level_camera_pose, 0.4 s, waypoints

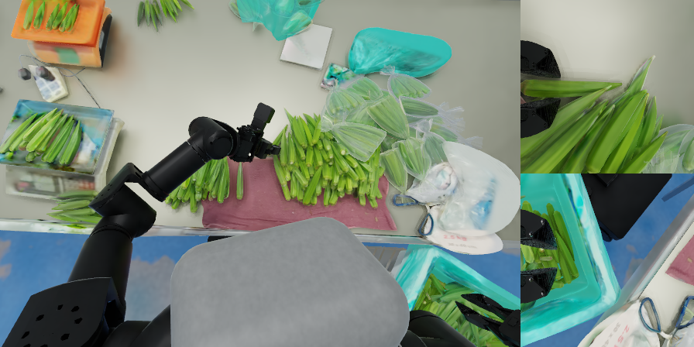R 595 789 -171, -24 93 29, 78 0 62, 23. L 48 845 340, 42 84 34, 81 -19 -55, 26. Camera 862, 0 96 27, 100 0 0
R649697207476593529578500562023 L512711335542584534581481445026

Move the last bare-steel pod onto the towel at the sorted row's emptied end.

R649697207476593529578500562024 L512711335542584534582481445013
